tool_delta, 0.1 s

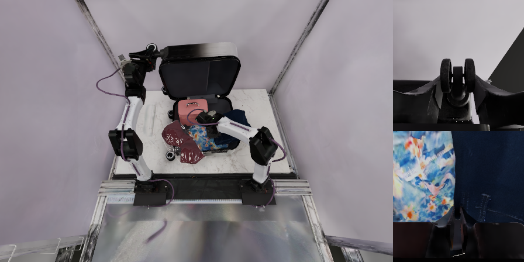R 84 857 458, 12 90 43, 98 -18 8, 9. L -236 469 730, 15 -26 95, 2 -96 -26, 47. Camera 963, -3 87 50, 100 3 0

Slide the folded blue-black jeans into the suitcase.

R500491497504499502491 L500502499499500501490
